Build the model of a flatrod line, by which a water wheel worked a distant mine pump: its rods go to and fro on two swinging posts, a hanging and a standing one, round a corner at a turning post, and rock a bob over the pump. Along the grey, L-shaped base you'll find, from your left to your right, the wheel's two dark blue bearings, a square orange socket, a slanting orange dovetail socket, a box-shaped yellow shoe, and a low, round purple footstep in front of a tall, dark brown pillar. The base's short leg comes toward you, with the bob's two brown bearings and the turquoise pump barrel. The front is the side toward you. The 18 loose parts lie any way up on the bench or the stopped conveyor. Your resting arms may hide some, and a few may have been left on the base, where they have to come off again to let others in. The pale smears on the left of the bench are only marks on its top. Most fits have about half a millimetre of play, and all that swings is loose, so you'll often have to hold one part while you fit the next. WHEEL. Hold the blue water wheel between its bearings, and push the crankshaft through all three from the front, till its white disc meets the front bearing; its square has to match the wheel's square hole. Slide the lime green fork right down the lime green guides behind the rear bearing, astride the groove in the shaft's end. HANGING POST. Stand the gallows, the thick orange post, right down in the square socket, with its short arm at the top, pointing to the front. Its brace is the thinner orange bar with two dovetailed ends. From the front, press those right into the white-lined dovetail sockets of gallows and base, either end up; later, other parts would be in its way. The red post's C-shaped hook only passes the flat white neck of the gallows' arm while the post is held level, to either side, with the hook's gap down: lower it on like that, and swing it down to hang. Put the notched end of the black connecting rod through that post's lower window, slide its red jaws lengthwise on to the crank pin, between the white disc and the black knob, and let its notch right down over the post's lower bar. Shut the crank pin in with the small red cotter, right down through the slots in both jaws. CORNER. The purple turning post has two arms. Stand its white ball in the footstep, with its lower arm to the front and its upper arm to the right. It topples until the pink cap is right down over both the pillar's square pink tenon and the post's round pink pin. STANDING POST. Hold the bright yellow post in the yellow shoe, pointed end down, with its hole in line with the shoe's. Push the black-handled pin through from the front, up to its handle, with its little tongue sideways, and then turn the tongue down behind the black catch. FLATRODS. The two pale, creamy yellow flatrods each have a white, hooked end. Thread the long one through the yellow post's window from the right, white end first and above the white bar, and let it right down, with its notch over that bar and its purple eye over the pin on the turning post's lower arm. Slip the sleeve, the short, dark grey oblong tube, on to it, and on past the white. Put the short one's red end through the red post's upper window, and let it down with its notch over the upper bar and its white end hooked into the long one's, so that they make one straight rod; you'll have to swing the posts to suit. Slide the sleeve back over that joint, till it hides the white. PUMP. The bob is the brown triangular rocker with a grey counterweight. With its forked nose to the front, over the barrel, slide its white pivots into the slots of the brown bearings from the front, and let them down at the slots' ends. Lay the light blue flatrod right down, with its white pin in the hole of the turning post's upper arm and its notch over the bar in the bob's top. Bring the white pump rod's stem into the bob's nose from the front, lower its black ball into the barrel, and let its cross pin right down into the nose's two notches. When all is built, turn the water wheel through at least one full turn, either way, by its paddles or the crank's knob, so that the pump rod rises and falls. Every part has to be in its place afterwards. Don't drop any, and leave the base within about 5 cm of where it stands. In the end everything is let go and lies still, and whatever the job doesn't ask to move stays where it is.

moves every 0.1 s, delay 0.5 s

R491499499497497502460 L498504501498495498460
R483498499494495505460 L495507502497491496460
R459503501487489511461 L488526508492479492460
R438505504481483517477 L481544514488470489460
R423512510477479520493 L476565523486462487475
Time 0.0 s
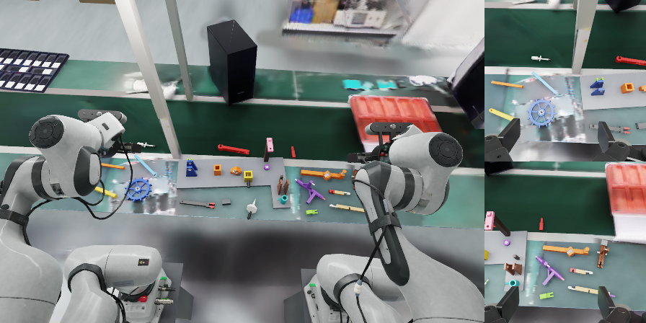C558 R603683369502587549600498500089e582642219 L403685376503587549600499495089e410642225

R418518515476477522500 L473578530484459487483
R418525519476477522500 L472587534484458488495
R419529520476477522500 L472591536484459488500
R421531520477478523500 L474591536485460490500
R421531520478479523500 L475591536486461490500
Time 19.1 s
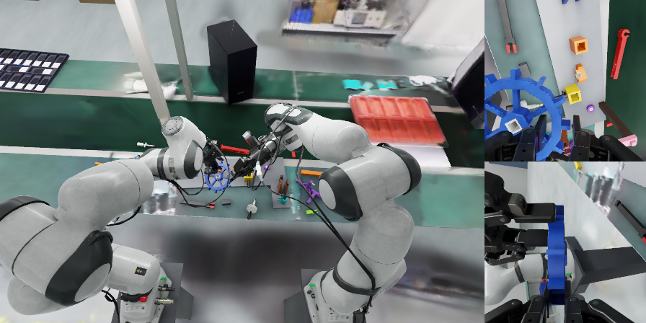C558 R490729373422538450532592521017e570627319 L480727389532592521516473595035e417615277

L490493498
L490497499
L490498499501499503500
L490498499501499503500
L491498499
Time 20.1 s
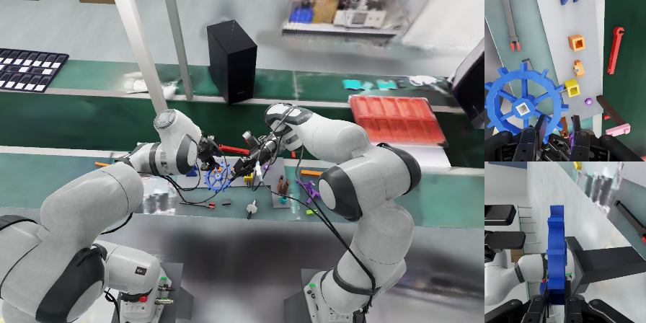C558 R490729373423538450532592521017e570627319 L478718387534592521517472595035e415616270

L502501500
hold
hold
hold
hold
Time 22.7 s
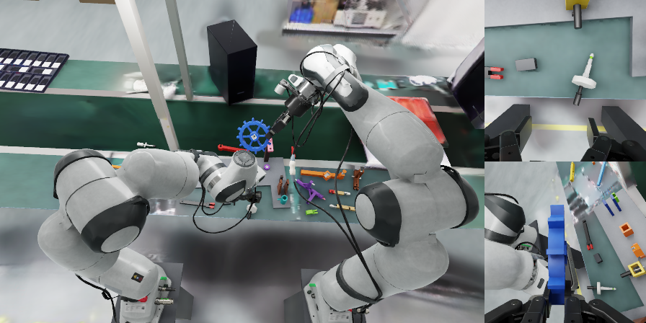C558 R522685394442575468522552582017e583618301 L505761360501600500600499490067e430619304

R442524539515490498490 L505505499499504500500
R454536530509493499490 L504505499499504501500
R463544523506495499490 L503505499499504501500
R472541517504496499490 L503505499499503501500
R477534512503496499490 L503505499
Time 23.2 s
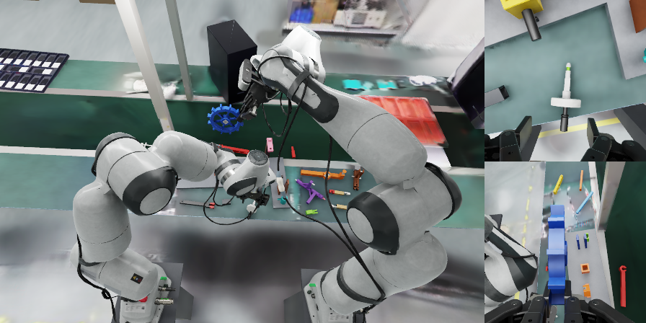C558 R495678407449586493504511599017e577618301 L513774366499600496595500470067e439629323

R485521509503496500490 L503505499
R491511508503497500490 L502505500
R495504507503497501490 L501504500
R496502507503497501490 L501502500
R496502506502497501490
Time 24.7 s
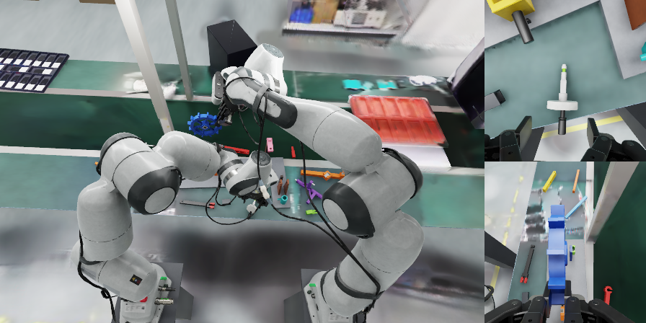C558 R477694414451587498496500600017e568623310 L514776366498600495594500466067e441630324

R501500498
R501500498
R501500498
R501500498
R501500498
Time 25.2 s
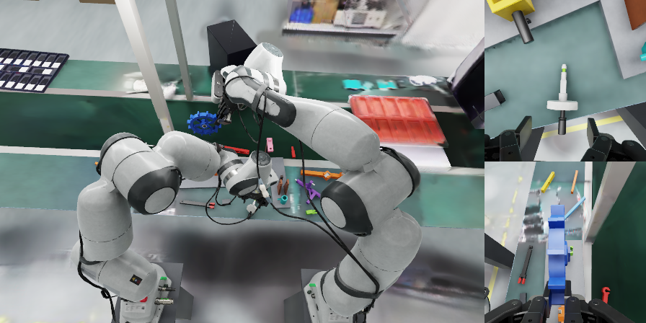C558 R477694415451587498496500600017e568624312 L515776366498600495594500467067e441630324

R501500498
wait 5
L498500499
L498500499
L498508499
L499515498499500500500
L499528499
L501539500
L504542502
L505542503
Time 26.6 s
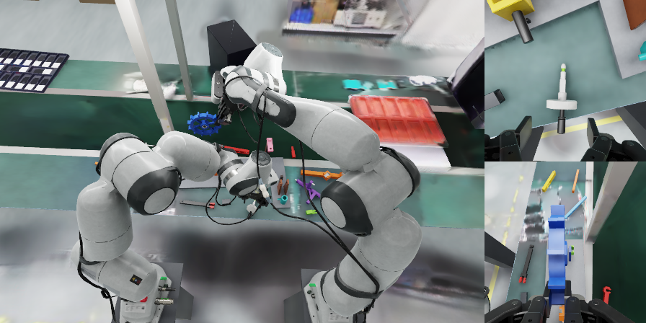C558 R477694415451587498496500600017e568624312 L515775366498600495594500467067e441630324

L507533504
L508522505
L509514507
L509510509
L509509509
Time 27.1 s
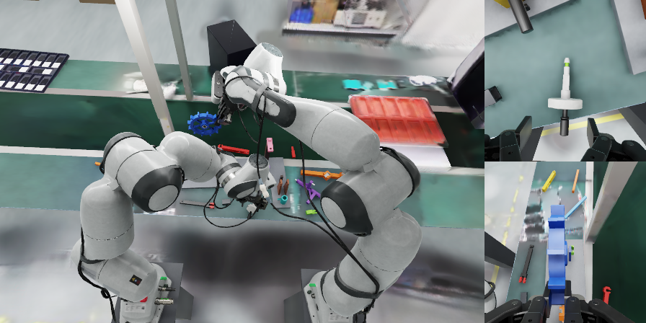C558 R477694415451587498496500600017e568624312 L512782364498600493594500467067e442632326

L508510508
L508510506
L506509504
L504507502500500500460
L501504502500500500460
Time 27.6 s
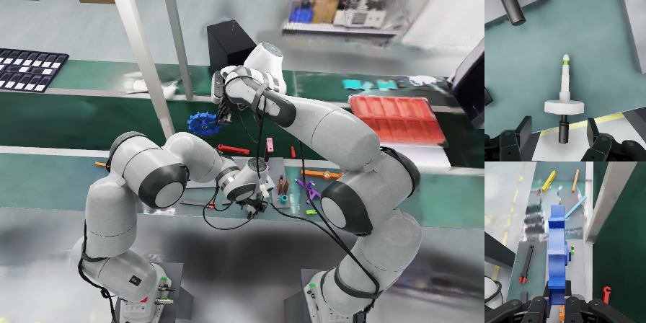C558 R477694415451587498496500600017e568624312 L512786363498600492594499467067e444634328

L500500501500500500460
L499498500500500500460
L498497499500500500460
L498497499500500500460
L498497499500500500460
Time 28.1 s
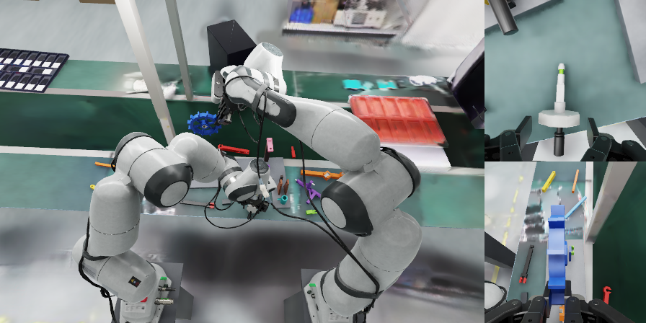C558 R477694415451587498496500600017e568624311 L514788365498600494594500467067e446636330

L498497499
L498497499
L498497499
L498497499
L498497499
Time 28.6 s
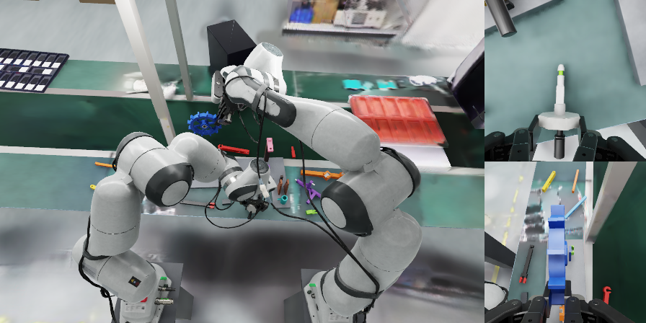C558 R477694415451587498496500600017e568624311 L515789365498600494594500467046e446637330

L498497499
L498498499
L498498499
L498498499
L498498499
L498498499
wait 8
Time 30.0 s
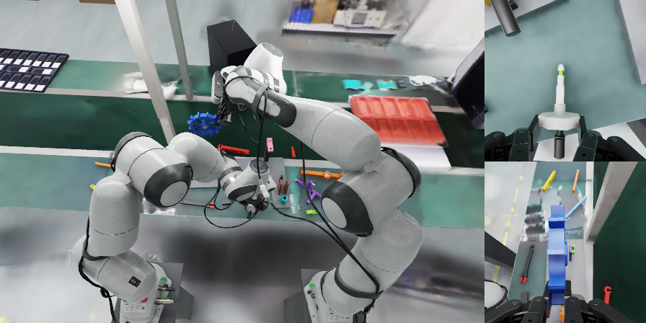C558 R477694415451587498496501600017e568624311 L514788365498600495594500467046e445636330

L501492500
L501483500
L489473492497498500490
L476467484495497501490
R495508501 L449463479491495499490
R489516501500500501490 L427461478488492497490
R477539502 L409463485487490492490
R465559503 L399466492489489489490
R456577504 L397471501492488485490
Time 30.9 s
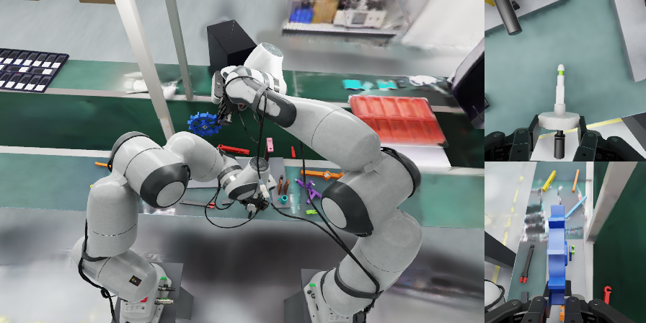C558 R477694415451587498496501600017e568624311 L514785364499600493595499469046e443634328

R451586505 L399474505495487482490
R451589506500499503490 L405476511500486479490
R453588508500499504490 L409477517503486477490
R459581508500499504490 L413478524509485475490
R463574508500499503490 L416479530512484474490
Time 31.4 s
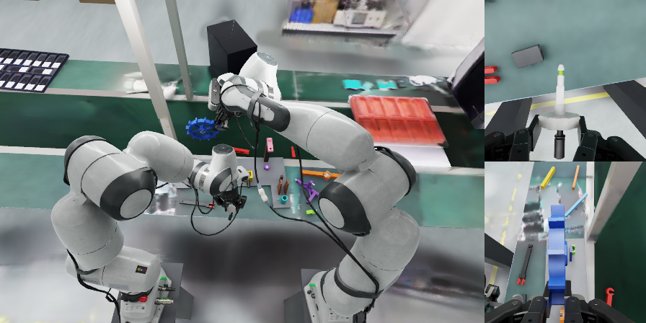C558 R473704414452588498497500600017e565625313 L488773357511596475597484483046e428622315

R470555509500499504490 L420480537518483475490
R475538510500499504490 L422481543522482476490
R481519511500499505490 L430482550525483480490
R485507510500499505490 L437484554526483483490
R487500509500499505490 L455489548520487489490
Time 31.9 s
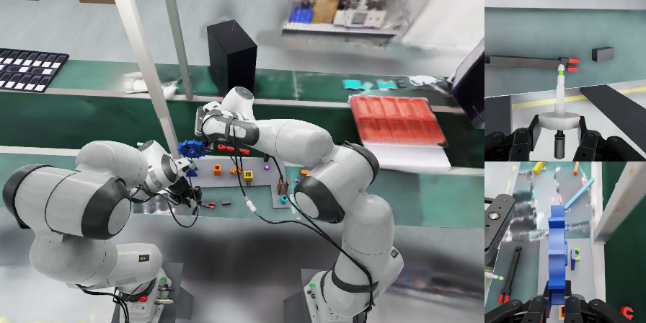C558 R460734413453588499497500600017e556634322 L453767361539589479592460500046e418616300

R488499507500499504490 L469494543515491493490
R489501506500499504490 L484500531508496496490
R491503505499499503490 L492502522504499497490
R494505504 L496503515502500497490
R496504502 L496503513
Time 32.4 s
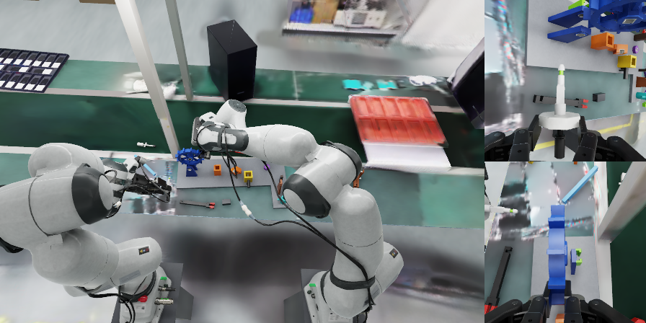C558 R455750413453588499497500600017e550642328 L421759376565574519575434504046e409616298

R499502501 L496503512
L495503511
R501497498 L496503509
R502497497 L497504507
R502498497 L499503504
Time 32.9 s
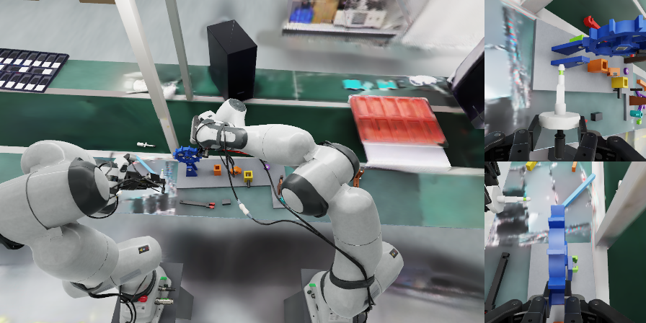C558 R452749415451587499497500600017e549643329 L416758382566570529572431503046e406616300

R502498497
R502498498 L502499500
R502498498 L502497499
R502498498 L502497498
R502498498 L502497498
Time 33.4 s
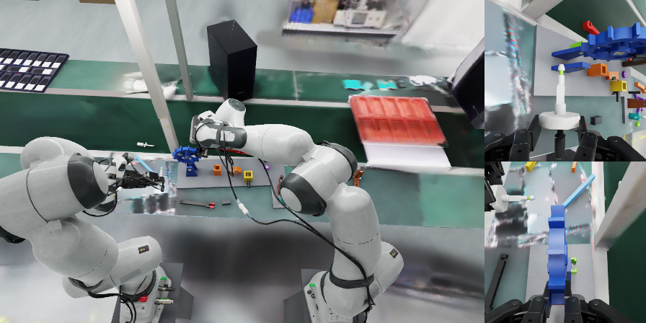C558 R451750415450587498497500600017e549644330 L414759385567568530571429502046e405617303

R502498498 L501497498
R502498498 L501497498
R502499498 L500497498
R502500498 L500497498
R502501498 L500497498
R502502498 L500497498
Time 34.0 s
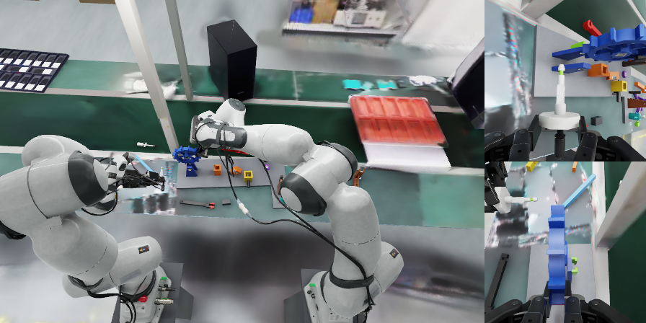C558 R451750415450587498497501600017e549644330 L415759385567568530570429502046e404617305

R502502499 L501498498
R502501499 L501499498
L501500498
hold
hold
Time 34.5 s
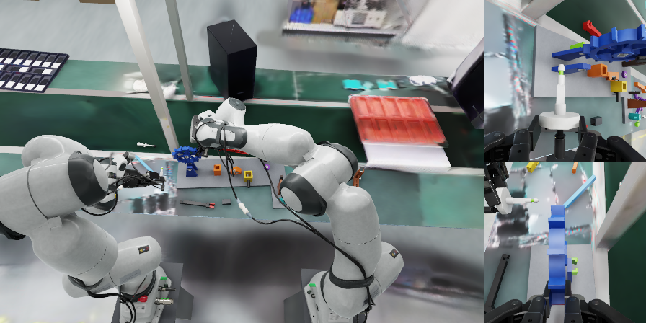C558 R451749415450587498496501600017e549644329 L414759386567568530571429501046e404617305

hold
hold
hold
R500503501
R499506501
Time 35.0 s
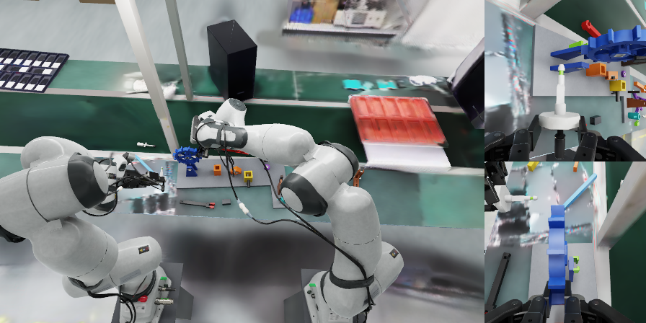C558 R452750414450587497496501600017e549644329 L415758385567568530571429501046e405617304

R499509502501500501490
R499511502
R498514503
R497516504
R496521504
R495527505
R495533504
R495538504
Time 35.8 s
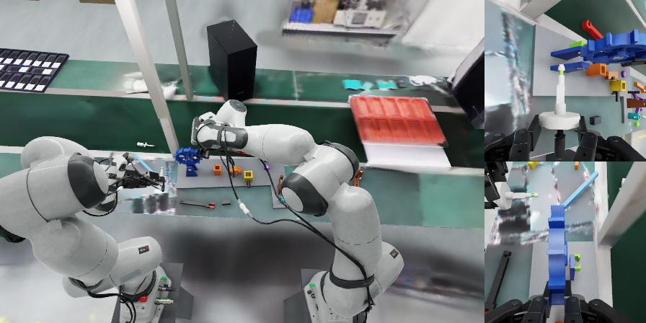C558 R453751414451587497496501600017e550644329 L415758385567568530571429502046e405617304

R495534504
R494527504
R493520505
R492515505
R492514505
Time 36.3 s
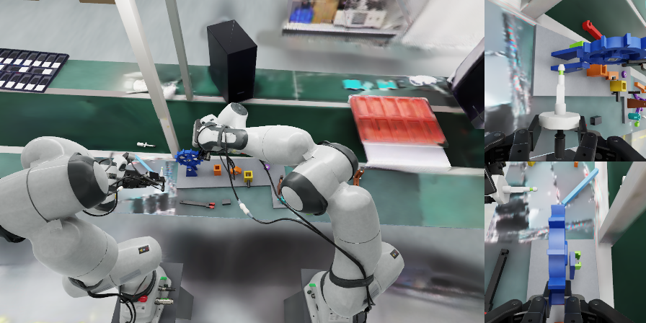C558 R453754414450587498496500600017e550644330 L415758385567568530571429502046e405617304

R492515505
R492516505
R491517505
R492515505
R492515506
